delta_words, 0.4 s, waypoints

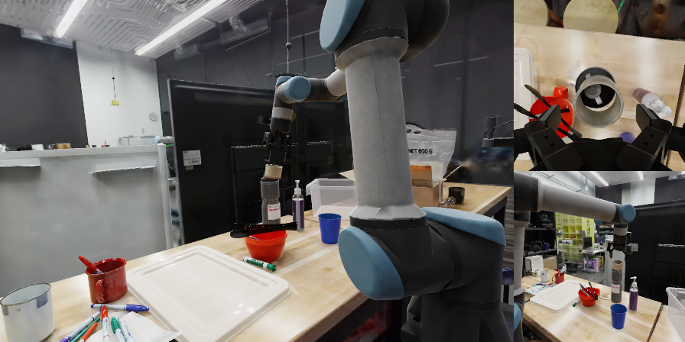R 68 55 956, -18 98 5, 69 9 72, 85. Camera 361, 0 10 99, 100 4 0

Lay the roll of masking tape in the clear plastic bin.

R left 7 down 38 away 3 tipaway 0
